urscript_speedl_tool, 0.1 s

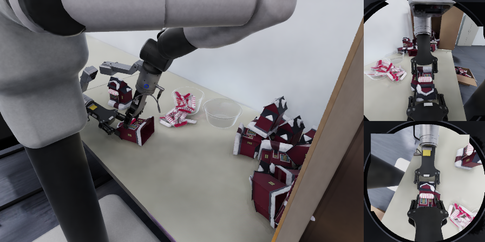R -157 451 659, -36 92 14, 39 1 92, 50. L -197 491 675, 85 36 -37, -40 0 -92, 60. Camera 522, 1 56 83, 100 -2 0

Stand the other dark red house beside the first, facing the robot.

speedl(in_tool([0.003, -0.001, -0.021, 0.00, -0.02, 0.03]), a=5) # right
rq_move(104) # right
speedl(in_tool([0.000, 0.000, 0.000, 0.00, 0.00, 0.00]), a=5) # left
rq_move(86) # left
